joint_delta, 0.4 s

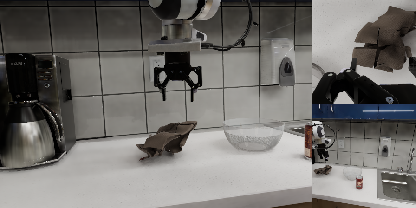R joints 5 17 11 -109 -8 133 44, 631 162 188, 13 -1 -99, 43 90 4, 81. Camera 5 340 244, 98 -17 -10, -18 -98 -5

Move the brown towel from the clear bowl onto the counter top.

R497452502439505529502506
